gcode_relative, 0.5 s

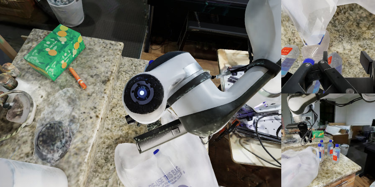R 561 234 204, -8 -25 -97, 90 41 -17, 60. Camera 582 451 808, 2 -44 -90, -100 -7 1

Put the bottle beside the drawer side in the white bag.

G91 G1 X-32.5 Y-20.3 Z7.6 A-10.5 B-9.8 C5.1 S59.5
